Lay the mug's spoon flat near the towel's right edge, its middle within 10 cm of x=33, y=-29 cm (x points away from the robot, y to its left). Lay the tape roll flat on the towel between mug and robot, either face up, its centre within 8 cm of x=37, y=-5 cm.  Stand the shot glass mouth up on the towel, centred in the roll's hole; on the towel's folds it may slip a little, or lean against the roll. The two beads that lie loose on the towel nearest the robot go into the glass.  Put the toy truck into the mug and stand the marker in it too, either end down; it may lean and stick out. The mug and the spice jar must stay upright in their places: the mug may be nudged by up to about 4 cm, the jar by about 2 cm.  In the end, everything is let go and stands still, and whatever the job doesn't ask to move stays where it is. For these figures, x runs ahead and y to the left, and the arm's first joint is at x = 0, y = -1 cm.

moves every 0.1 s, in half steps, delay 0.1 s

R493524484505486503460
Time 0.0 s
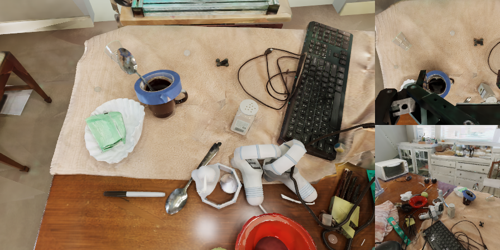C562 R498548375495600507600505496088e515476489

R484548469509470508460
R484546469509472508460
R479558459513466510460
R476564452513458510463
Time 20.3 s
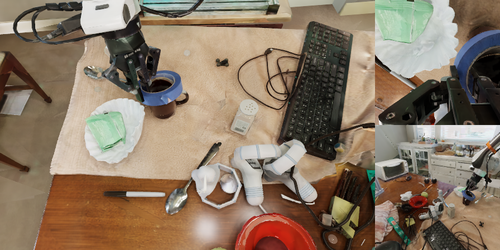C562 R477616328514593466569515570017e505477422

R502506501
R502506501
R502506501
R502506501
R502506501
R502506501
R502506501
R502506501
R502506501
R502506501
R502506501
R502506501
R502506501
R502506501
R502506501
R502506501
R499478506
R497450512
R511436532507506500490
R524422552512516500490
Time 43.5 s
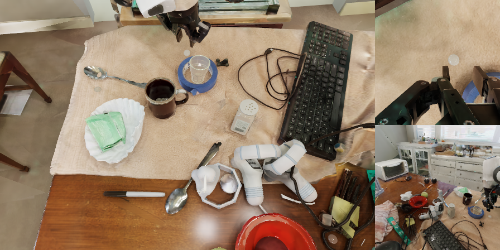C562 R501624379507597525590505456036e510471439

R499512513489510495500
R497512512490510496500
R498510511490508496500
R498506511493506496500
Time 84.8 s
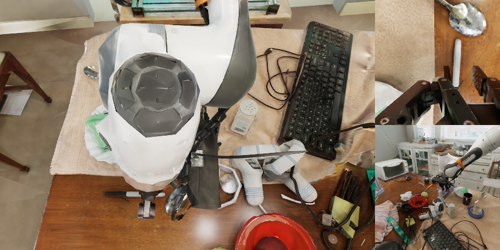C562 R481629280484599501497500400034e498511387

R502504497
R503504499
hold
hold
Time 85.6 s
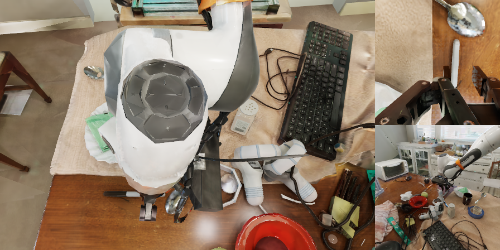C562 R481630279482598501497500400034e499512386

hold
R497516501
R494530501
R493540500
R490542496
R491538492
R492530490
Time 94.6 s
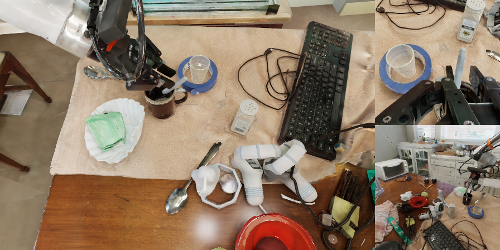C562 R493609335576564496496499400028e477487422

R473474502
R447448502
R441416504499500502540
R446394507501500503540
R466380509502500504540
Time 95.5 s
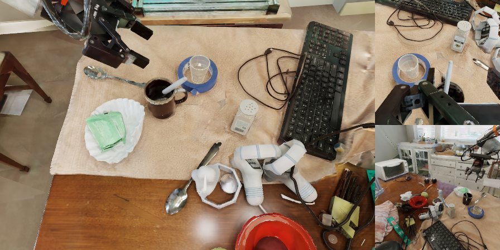C562 R485585334577564496498497400074e483481427

R502502508504504500509
R502508508506504499500
R502508508506504499500
R502508508
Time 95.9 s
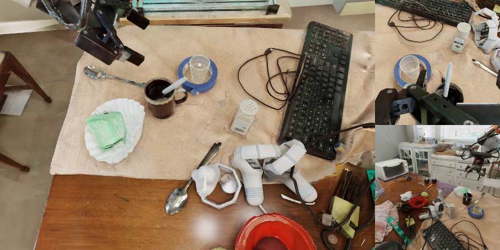C562 R485584335576565497498497400088e485480428

R501506506
R499504502
hold
hold
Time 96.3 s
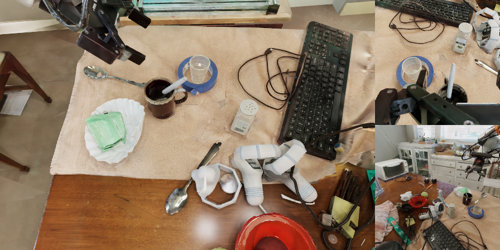C562 R485584336577564497496499400088e484480429

R498504499
R497504498
R497504498
R497504498
R497504498
R497504498
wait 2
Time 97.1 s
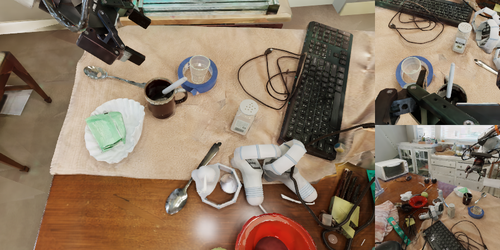C562 R485584336577564496496499400088e484480429

hold
hold
hold
hold
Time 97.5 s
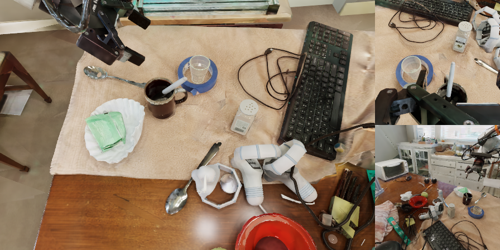C562 R485585336576565497496499400088e484480429

hold
hold
hold
hold
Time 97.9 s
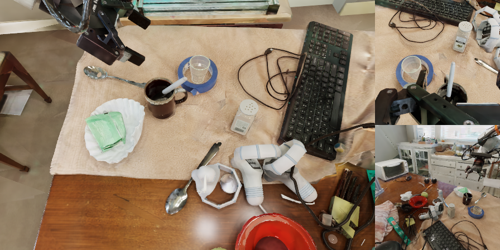C562 R485585336576565497496499400088e484480429

hold
hold
hold
hold
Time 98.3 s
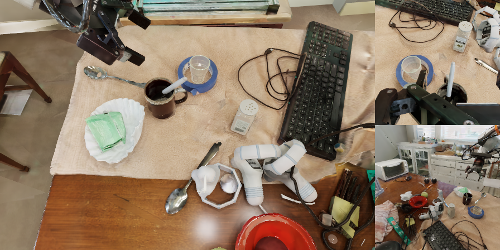C562 R485585336576565497496499400088e484480429

hold
hold
hold
hold
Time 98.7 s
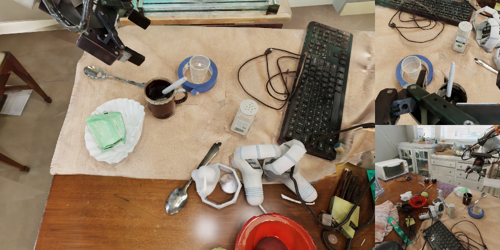C562 R485585336576565497496499400088e484480429

done
